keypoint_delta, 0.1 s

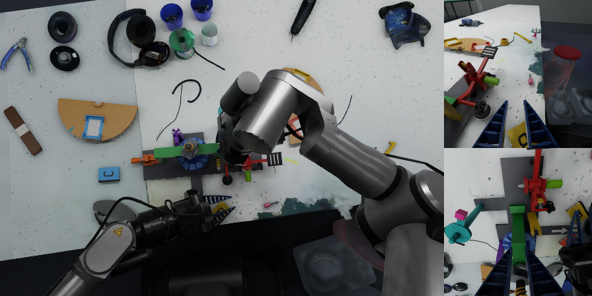R -8 719 127, -27 96 -2, 9 0 -100, 19. L 17 803 -9, 89 34 30, 33 -3 -94, 23. Camera 859, 0 99 17, 100 0 0

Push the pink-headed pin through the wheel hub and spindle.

R500500500501500495500500504 L525508488496512498501510490
